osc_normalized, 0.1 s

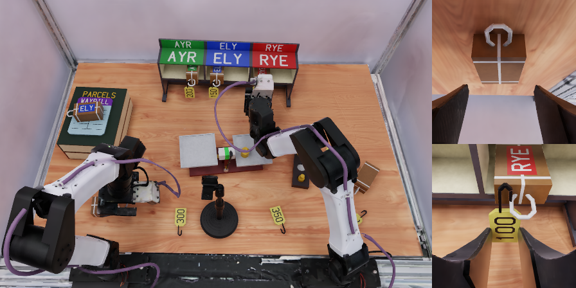R 536 -102 85, 99 -3 -13, -2 -100 2, 31. L 174 338 57, -4 27 -96, -99 -10 2, 73. Camera -164 16 965, 50 1 -86, 2 -100 0

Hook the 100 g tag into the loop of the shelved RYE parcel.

[0.003, -0.006, 0.000, 0.000, 0.000, -0.005, 0.58, 0.000, 0.000, 0.000, 0.000, 0.000, 0.000, -0.61]
